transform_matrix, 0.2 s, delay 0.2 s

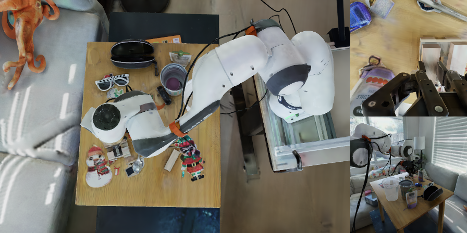R 707 110 51, 11 2 -99, -16 99 0, 24. Camera 528 294 1235, -3 -20 -98, -99 14 0
matrix: -0.981 -0.162 0.106 0.707 -0.161 0.987 0.022 0.110 -0.108 0.005 -0.994 0.051; gripper: 0.024

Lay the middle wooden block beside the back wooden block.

matrix: -0.978 -0.162 0.133 0.708 -0.160 0.987 0.028 0.111 -0.136 0.006 -0.991 0.054; gripper: 0.000
